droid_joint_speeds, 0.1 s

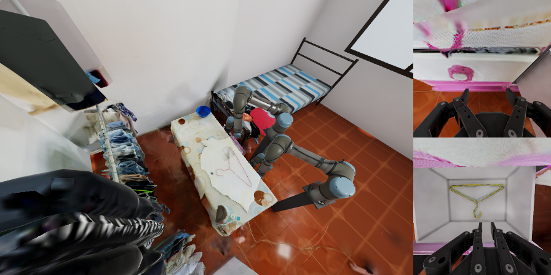R joints -120 -162 -117 11 93 -41, 329 -622 296, 8 1 -100, 18 -98 0, 24. L joints -149 -189 -88 23 131 -64, 308 -148 200, 69 13 -71, 18 -98 0, 88. Camera 878 236 1715, -18 -53 -83, -95 30 1

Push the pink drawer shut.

[-0.71, -0.15, -0.29, 0.58, 0.25, -0.68, 0.72, 0.00, 0.00, 0.00, 0.00, 0.00, 0.00, 0.00]
